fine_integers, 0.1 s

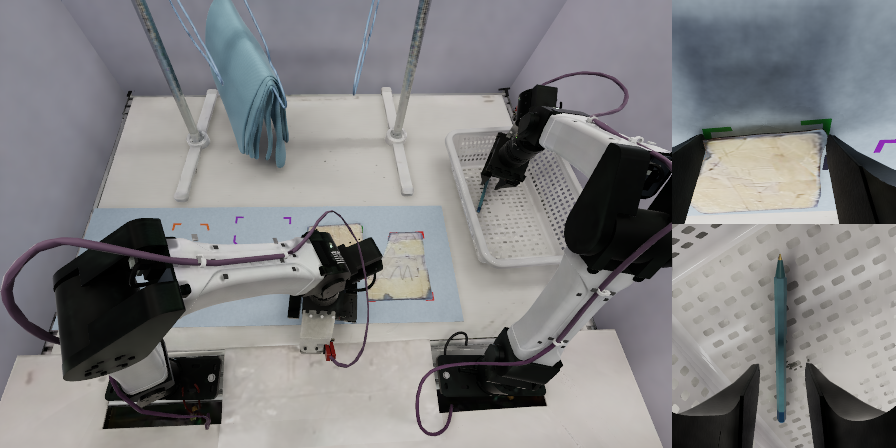R 425 -394 50, 33 -16 -93, -42 -91 1, 30. L 181 11 20, 3 1 -100, 6 100 1, 78. Camera -10 7 692, 44 -3 -90, -1 -100 3
42540,-39388,4981,29359,-6414,5506,2970,18059,1141,2014,864,31087,152,7771

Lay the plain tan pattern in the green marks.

42888,-39528,4505,29359,-6430,5507,2988,18041,1146,1915,1000,31082,147,9120
